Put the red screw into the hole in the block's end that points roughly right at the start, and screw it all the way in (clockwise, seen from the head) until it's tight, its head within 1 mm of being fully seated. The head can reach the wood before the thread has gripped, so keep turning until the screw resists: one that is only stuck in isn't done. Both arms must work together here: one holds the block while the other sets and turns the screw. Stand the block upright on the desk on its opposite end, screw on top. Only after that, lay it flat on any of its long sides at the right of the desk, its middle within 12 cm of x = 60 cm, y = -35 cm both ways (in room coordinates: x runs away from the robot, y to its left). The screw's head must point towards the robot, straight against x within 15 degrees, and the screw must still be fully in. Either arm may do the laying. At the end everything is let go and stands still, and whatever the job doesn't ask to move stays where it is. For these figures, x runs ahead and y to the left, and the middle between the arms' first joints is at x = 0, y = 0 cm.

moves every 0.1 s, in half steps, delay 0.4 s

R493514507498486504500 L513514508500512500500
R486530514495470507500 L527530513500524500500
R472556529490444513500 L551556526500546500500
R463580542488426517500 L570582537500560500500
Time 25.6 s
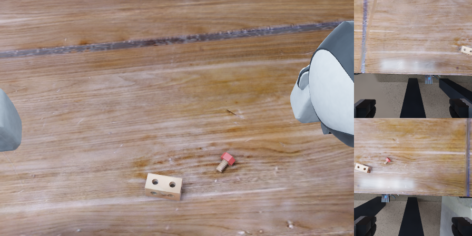C556 R558646343501600501599499510079e568561228 L431646330500600501599499511079e442562215

R456598551485416522495 L582600542498570502496
R453606557483410524495 L585608545498574502500
R454606561485408526500 L585608547496578502500
R456604565487408527500 L583608546496578500500
R456604567490408529496 L583606548496578500500
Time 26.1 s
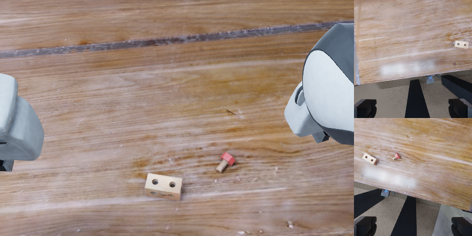C556 R553653346495600498591505542074e570559237 L440652334500600502599500487077e440560222

R456604567492408529500 L583604550498578500500
R456606567496410532495 L584602555498578500496
R456606565498410534500 L586604557498578502500
R458608565500410536500 L588606557496578502500
R458608565502410536500 L588608559496578502505
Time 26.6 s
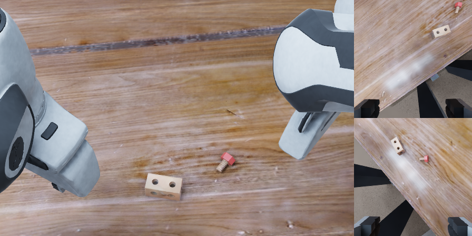C556 R544671355482597484546523586064e567556265 L457671341500600502579501439072e440555244

R458610565503412539496 L588608559498578502500
R454608563503412543500 L588610559498578500500
R450608560504414547495 L586610559498578500500
R450608560504414549500 L586610559498578502500
R457598555504424547500 L578602556498572502496
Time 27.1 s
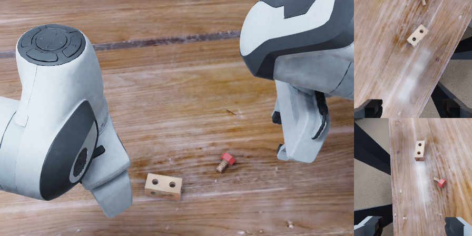C556 R538686364474593475494524597063e558560287 L471685348500600501547501411065e445557265

R461590552505432545500 L572596551500564500500
R467572542503446539495 L559580543500552500500
R472558535502458534495 L546566536500542500500
R477540525499470526500 L533548528500530500500
R481528520498480520500 L524534521500524498500
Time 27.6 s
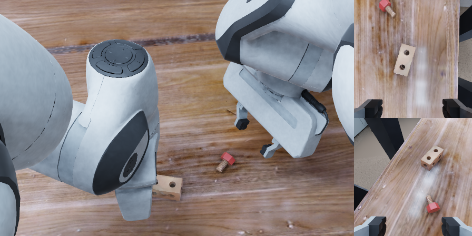C556 R530704373467587463439510578055e551572308 L486703357500600500500500400057e453565286

R486518512498488516500 L514522516502516498500
R489510507497494512500 L509516511502510498500
R492506503497496510500 L505512509502508498500
R492506501497498508500 L503512506502506500500
R492506501495498507500 L503512504
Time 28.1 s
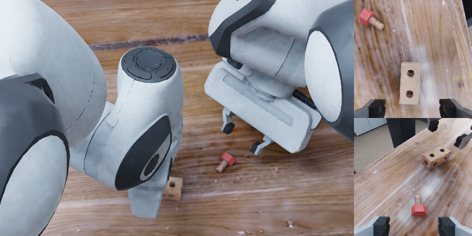C556 R527710376465584459426502568051e550578316 L491709360500600499486499401058e456571294

R494506499495498507500 L503512504
R496506500497500508500 L503510504
R498506502 L502508504
R498504502 L502504502
hold
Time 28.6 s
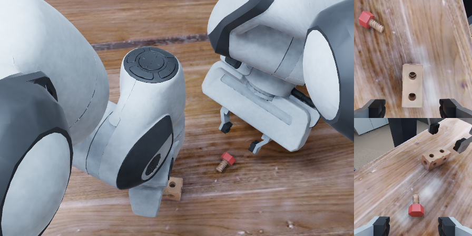C556 R526710377464583458425501566051e550579317 L491709360500600500484499401058e456571295

hold
hold
hold
hold
hold
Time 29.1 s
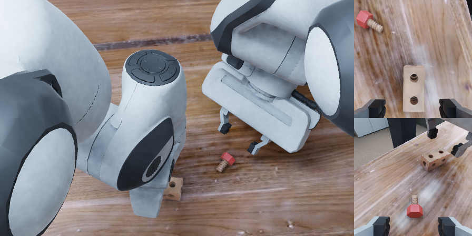C556 R526711377461582457425500566051e551580319 L492711361500600500483500401058e457572296

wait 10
R500502496 L498504500
R499508494 L498508498
R495516491 L498518498
R492524487 L498528498
R488532484 L498538498
R486540486 L498546498
R485544488 L498548498
R487542490502500496500 L500544500
R489540493 L502538500
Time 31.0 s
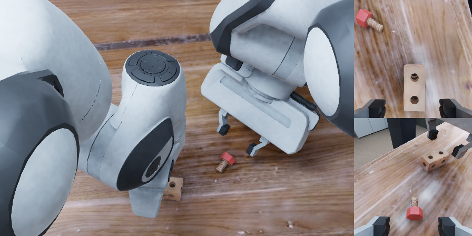C556 R525712376461581456426500567051e551581319 L491712361499600500482500402058e457573297

R491536495 L504534502
R491534495 L503532504
R494528497 L505528507
R494526497 L505526507
R494524499 L505524507
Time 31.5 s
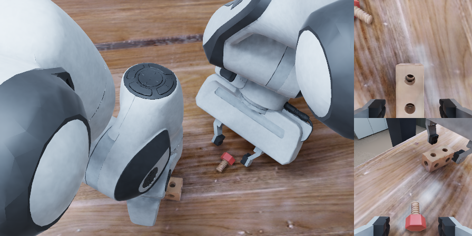C556 R523717373461581456426501567051e550583320 L490717360499600500482500402058e458575300

R494522499 L505522507
R496520500 L505520507
R496518500 L507518507
R498518500 L507516507
R498516500 L507514507
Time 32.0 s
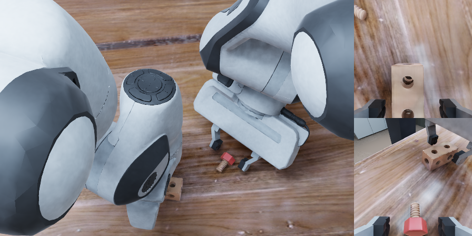C556 R523719373461581456426501567051e549584321 L490720360499600500481500402058e459577302

R498514500 L505514507
R498510500 L503510504
R500506500 L502506502
hold
hold
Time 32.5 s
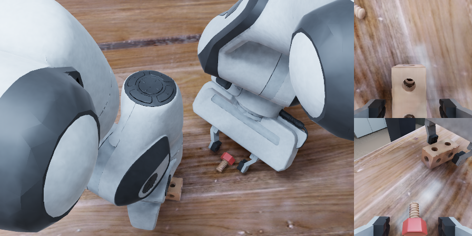C556 R522720373462582457426501567051e549584322 L491721360500600500482500402058e459578302

hold
hold
hold
hold
hold
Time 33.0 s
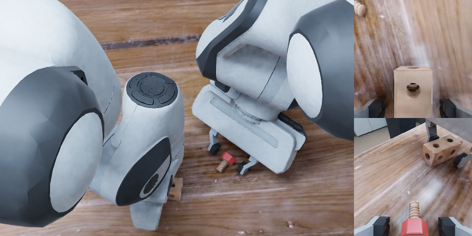C556 R522721373462582457426501567051e548585322 L491722361500600500483500401058e460579303

hold
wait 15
R500498500500500500460 L500500500500502498460
R500498500500500500460 L500500500500502498460
R500498500500500500464 L500500500500502498460
R500500500500500500477 L500500502500502498472
